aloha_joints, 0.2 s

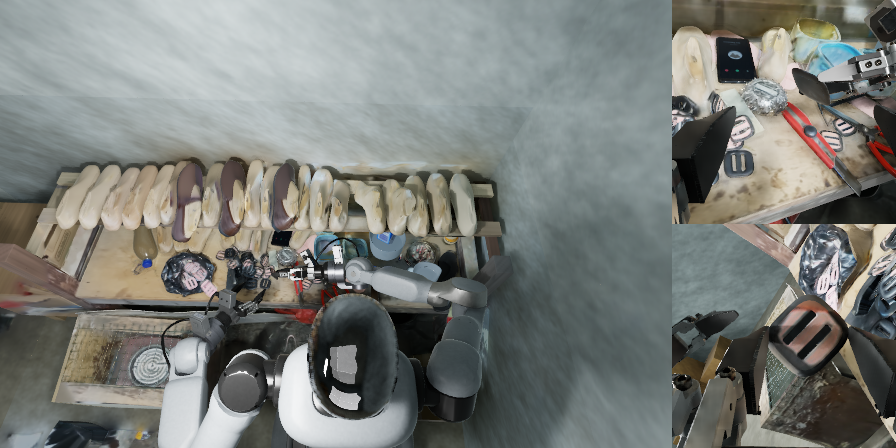R joints -12 66 -59 84 100 -13 -22, 381 249 151, 0 99 -17, 55 -14 -83, 50. L joints 122 -63 -69 -128 -45 15 34, 314 308 192, 83 -43 -37, -36 -90 24, 83. Camera -82 22 1340, 49 2 -87, 3 -100 0
[2.124, -1.107, -1.209, -2.239, -0.787, 0.260, 0.597, 0.85, -0.212, 1.156, -1.026, 1.463, 1.752, -0.219, -0.379, 0.51]

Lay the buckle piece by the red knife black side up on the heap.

[2.060, -1.108, -1.174, -2.129, -0.890, 0.196, 0.713, 0.74, -0.284, 1.161, -0.981, 1.442, 1.876, -0.216, -0.453, 0.26]
